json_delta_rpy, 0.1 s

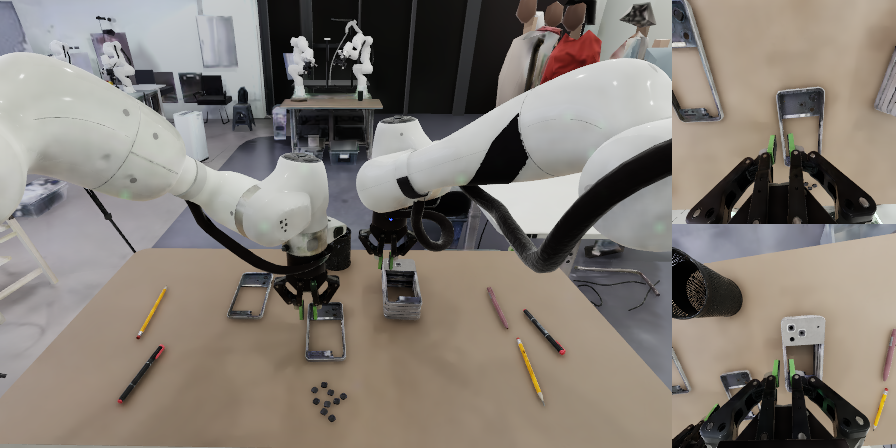R 651 -117 92, 10 0 -100, -7 -100 -1, 14. L 525 59 47, 2 0 -100, 6 -100 0, 18. Camera -104 -9 585, 89 1 -46, 1 -100 0

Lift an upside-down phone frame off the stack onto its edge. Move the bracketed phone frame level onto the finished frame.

{"right": {"position": {"x": 0.7, "y": -0.5, "z": -5.9}, "rotation": {"roll": -0.1, "pitch": 0.8, "yaw": 0.4}}, "left": {"position": {"x": 0.9, "y": 0.5, "z": -5.3}}}
